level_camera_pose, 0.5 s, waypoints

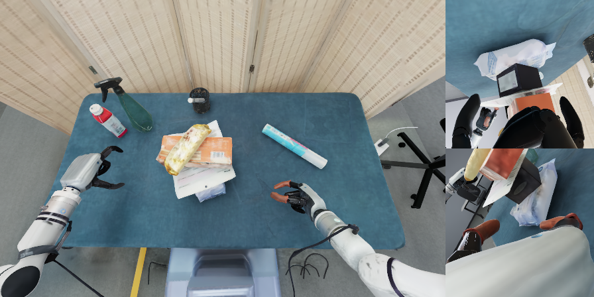R 156 589 102, -91 27 32, 41 77 50, 53, tips 18 80 132, 16 129 147, 1 78 88, -14 83 75, -29 89 63. L -334 556 172, 74 63 24, -13 -21 97, 94, tips 35 71 136, 45 152 142, 46 79 85, 56 80 67, 67 77 50. Camera 761, -2 92 39, 100 2 0
R539647275409527532541577550053t500500500i500500500m500500500r500500500l500500500 L417639293574563524487479597094t500500500i500500500m500500500r500500500l500500500

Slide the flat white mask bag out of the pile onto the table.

R516648282414515548519598503048 L436637307580558512486498599094
